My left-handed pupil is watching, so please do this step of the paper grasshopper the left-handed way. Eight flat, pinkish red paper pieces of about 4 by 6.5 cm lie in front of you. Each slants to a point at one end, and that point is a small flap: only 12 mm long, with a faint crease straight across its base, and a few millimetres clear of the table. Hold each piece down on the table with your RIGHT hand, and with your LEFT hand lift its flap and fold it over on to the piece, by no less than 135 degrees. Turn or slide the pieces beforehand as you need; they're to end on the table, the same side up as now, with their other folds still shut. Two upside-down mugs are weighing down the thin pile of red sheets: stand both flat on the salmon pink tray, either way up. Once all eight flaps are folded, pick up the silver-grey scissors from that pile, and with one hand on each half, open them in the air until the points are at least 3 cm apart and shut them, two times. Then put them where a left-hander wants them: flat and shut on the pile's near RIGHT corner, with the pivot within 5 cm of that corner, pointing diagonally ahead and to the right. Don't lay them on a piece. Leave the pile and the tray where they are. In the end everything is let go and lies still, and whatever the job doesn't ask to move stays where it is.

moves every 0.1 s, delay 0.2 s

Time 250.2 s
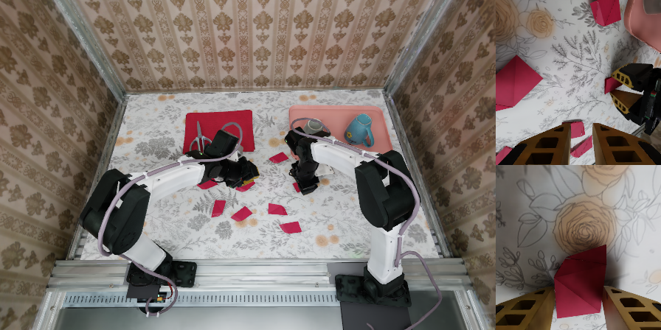C560 R540714350501600498536498407035 L501695349563576517573435521014

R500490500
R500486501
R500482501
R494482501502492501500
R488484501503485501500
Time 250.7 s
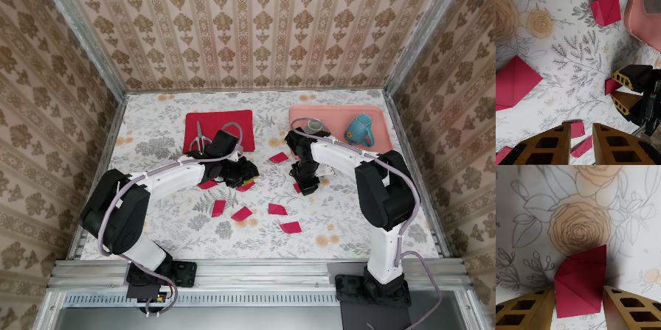C560 R541713349502600496536496407036 L501695349563576517573435521014

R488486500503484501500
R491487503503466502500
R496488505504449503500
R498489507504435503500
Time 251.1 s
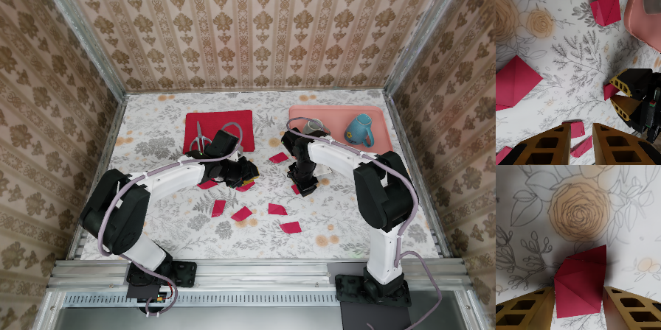C560 R539712347503600495546494411036 L501695349563576517573435521014

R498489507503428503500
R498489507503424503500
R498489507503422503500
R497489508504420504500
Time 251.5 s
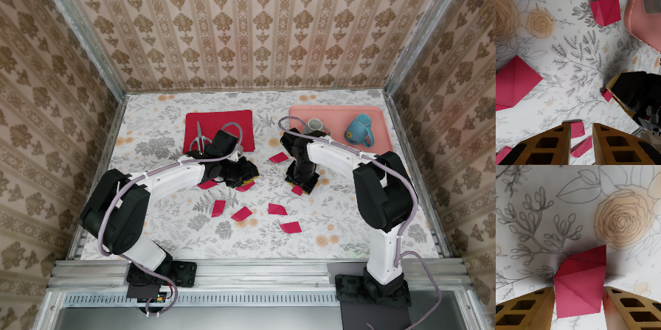C560 R538712347503600495586495449036 L501695349563576517573435521014

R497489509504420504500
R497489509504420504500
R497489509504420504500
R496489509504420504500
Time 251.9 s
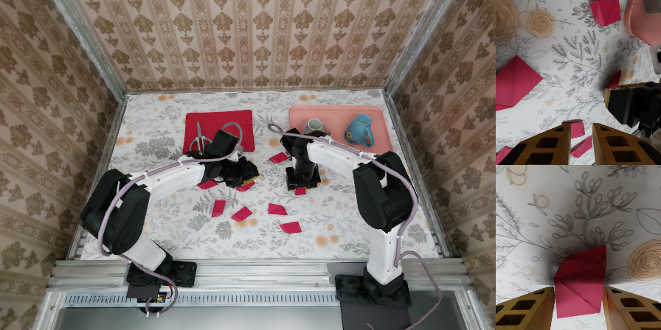C560 R539712346503600495598498520036 L501695349563576517573435521014

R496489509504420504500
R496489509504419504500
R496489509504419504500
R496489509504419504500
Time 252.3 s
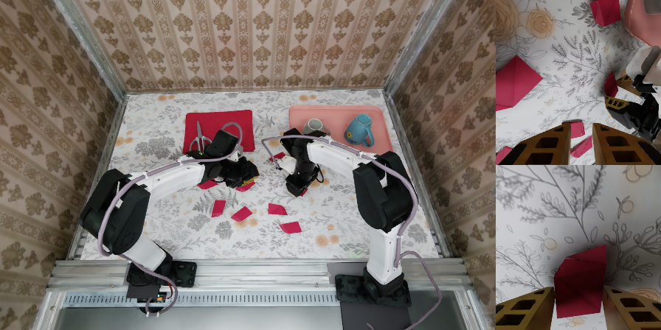C560 R539712346502600495559503581036 L501695349563576517573435521014

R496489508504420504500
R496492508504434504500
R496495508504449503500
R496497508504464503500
